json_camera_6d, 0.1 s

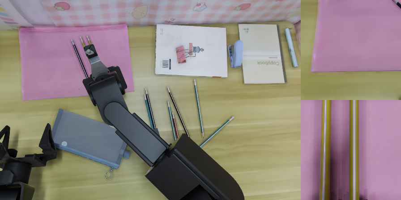R -141 -68 615, -25 -29 92, 91 -39 12, 14. L -317 76 521, -8 -85 53, 100 -5 8, 99. Camera 624, 6 -18 -98
{"right": {"position": [-0.141, -0.068, 0.615], "rotation": [-0.325, -0.872, -0.366, 0.912, -0.391, 0.123], "gripper": 0.014}, "left": {"position": [-0.317, 0.076, 0.521], "rotation": [0.044, -0.530, -0.847, 0.996, -0.046, 0.081], "gripper": 0.099}}

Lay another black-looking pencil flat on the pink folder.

{"right": {"position": [-0.135, -0.068, 0.593], "rotation": [-0.327, -0.872, -0.365, 0.912, -0.393, 0.121], "gripper": 0.013}, "left": {"position": [-0.317, 0.076, 0.521], "rotation": [0.044, -0.530, -0.847, 0.996, -0.046, 0.081], "gripper": 0.099}}
